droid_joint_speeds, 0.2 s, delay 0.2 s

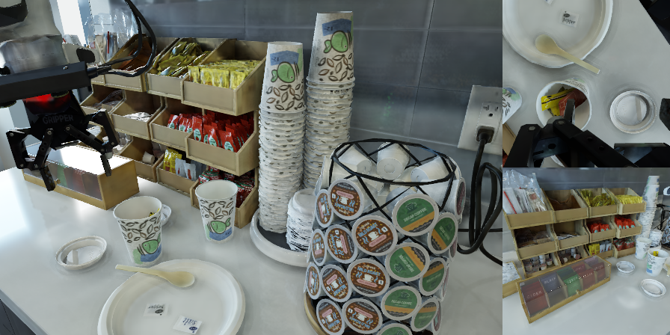R joints 2 -19 -6 -145 -15 125 -30, 415 -63 199, -3 -19 -98, -58 80 -14, 85. Camera 31 -488 448, 86 30 -41, 32 -95 -1

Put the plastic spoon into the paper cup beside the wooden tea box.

[-0.01, 0.18, 0.27, -0.18, -0.67, 0.18, 0.32, 0.49]
